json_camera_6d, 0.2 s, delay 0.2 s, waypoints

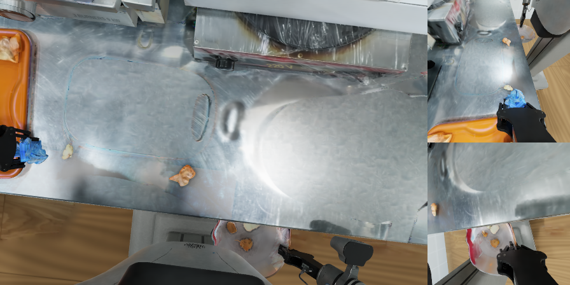R 181 276 883, -50 -17 85, 81 25 53, 4. L -391 14 722, 37 5 93, -17 99 2, 37. Camera 808, 4 2 -100
{"right": {"position": [0.181, 0.276, 0.883], "rotation": [0.298, -0.954, -0.012, 0.812, 0.247, 0.529], "gripper": 0.004}, "left": {"position": [-0.391, 0.014, 0.722], "rotation": [0.916, 0.162, -0.368, -0.168, 0.986, 0.018], "gripper": 0.037}}

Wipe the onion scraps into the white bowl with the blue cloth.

{"right": {"position": [0.181, 0.276, 0.883], "rotation": [0.298, -0.954, -0.012, 0.812, 0.247, 0.530], "gripper": 0.000}, "left": {"position": [-0.395, 0.014, 0.722], "rotation": [0.915, 0.159, -0.370, -0.165, 0.986, 0.016], "gripper": 0.000}}
